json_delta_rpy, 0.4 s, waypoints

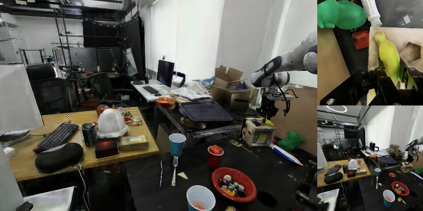R 459 -538 155, -18 15 -97, 62 79 1, 26. Camera 237 577 592, 71 -61 -35, -65 -76 1

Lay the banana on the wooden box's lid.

{"arm": {"position": {"x": -1.6, "y": -0.4, "z": 2.3}, "rotation": {"roll": -0.1, "pitch": 0.9, "yaw": -0.5}, "grip": 0.15}}
